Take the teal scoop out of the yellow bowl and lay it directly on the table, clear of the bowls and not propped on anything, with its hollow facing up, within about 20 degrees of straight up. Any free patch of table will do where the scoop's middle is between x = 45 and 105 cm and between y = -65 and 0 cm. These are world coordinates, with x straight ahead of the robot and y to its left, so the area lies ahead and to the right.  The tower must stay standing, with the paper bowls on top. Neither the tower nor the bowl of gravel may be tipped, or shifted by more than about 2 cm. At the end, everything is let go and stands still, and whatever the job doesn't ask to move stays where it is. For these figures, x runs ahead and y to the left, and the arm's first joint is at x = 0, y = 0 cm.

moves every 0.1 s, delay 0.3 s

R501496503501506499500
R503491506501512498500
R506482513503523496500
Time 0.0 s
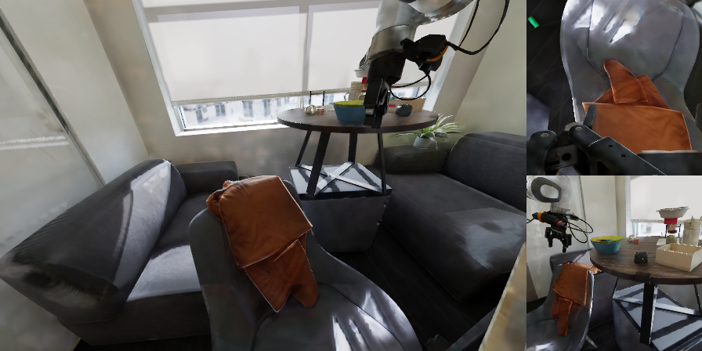C529 R576531362486596476431473432088e641432278

R509474520504532494500
R512467526506539493500
R514464528507542491500
R515464529507543491500
R515466529507544490500
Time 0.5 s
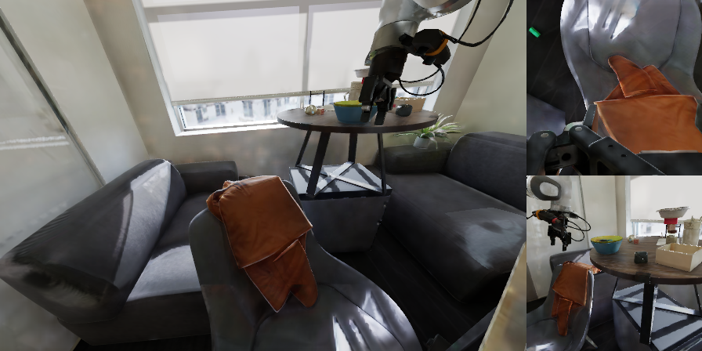C529 R576528365484597480417476449088e642432277

R515468531506544490500
R515469532506545490500
R515470533506545490500
R516471534506545490500
R516473535505544490500
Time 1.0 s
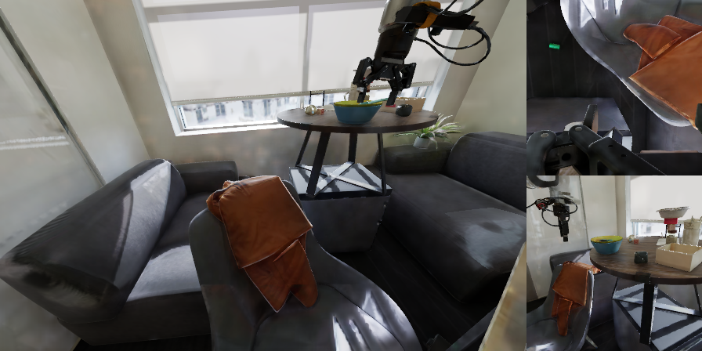C529 R581517375488599494401488499088e643432273

R517475535505544490500
R517476536504545490500
R517477537503545490500
R517478538503545490500
R517478539503545490500
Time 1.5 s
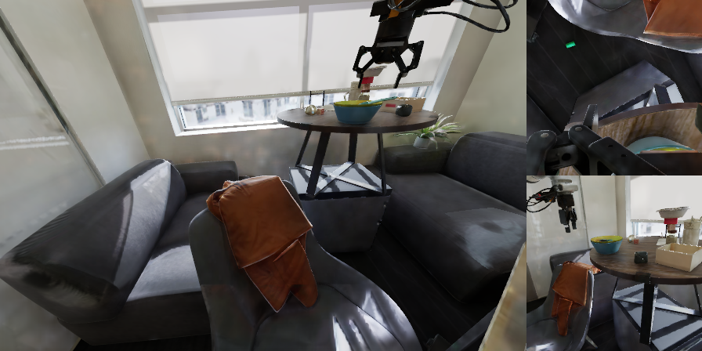C529 R587507386498600506415495552088e640432274

R518479540503545490500
R518480541503545491500
R518481542503545491500
R518482543503545491500
R517482545503545491500
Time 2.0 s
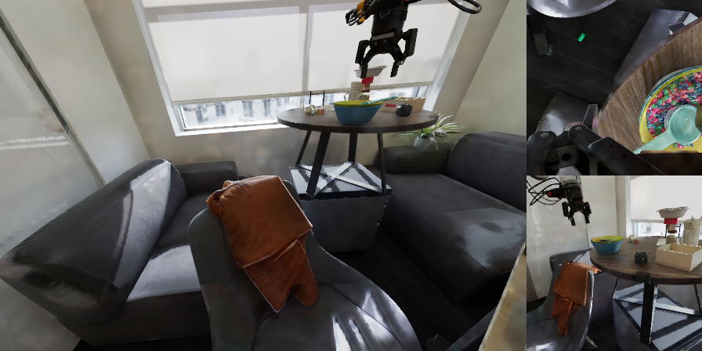C529 R593500398512599509455497589088e636433282

R517483546503545491500
R516484547503545491500
R517485547503544491500
R515488544503539492500
R513489540503534493500
